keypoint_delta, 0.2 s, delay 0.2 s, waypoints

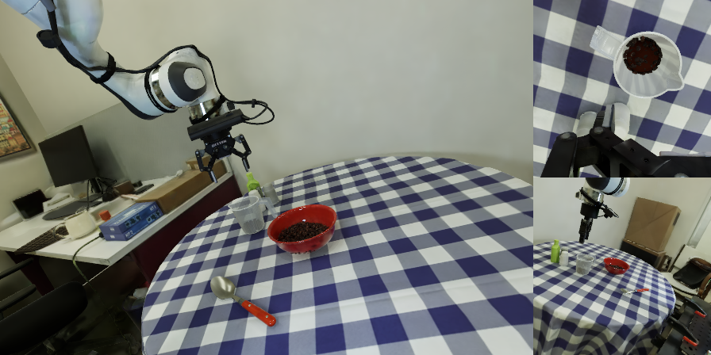R -167 199 738, -1 100 0, -98 -1 -22, 83. Camera 362, -10 30 95, 95 32 0

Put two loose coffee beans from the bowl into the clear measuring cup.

R499497497505501501496501498
